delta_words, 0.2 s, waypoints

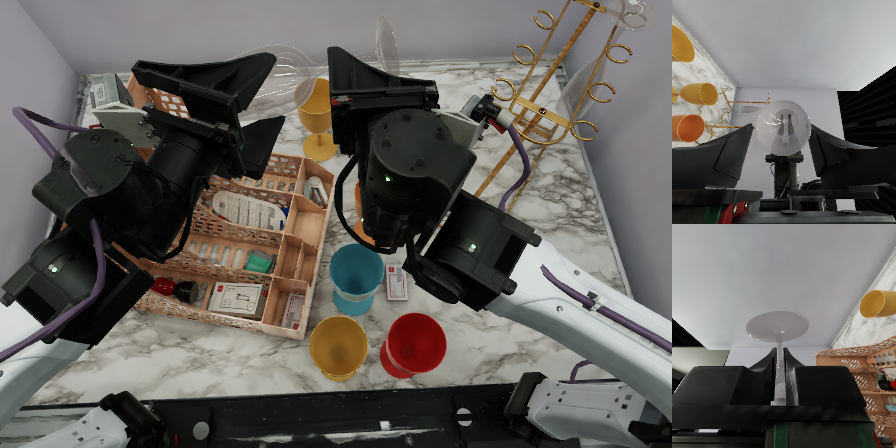R 6 350 338, -4 1 100, 2 100 -1, 9. L -79 359 306, 36 1 93, 1 -100 1, 87. Camera 797, -1 92 40, 100 1 0

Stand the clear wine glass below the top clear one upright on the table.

R close 9 L up 8 away 8 ccw 1 open 1
